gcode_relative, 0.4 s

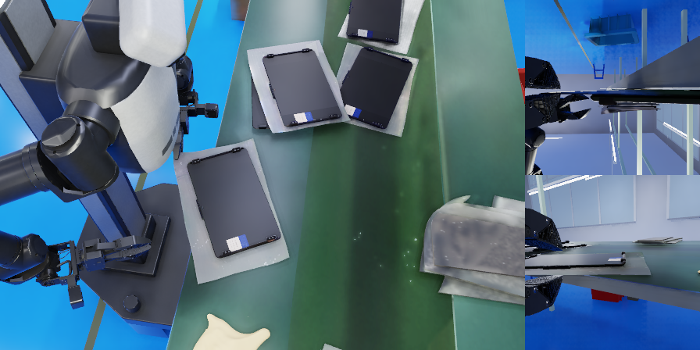R 16 -198 53, 87 43 -21, -20 -8 -98, 31. L 12 128 3, 17 -99 0, 0 0 100, 3. Camera 404 -660 1242, -7 52 -85, 99 14 0

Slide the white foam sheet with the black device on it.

T1 G91 G1 X12.4 Y9.9 Z-11.1 A1.2 B-2.9 C3.1 S30.4
T2 G91 G1 X0.0 Y0.0 Z0.0 A0.0 B0.0 C0.0 S0.0
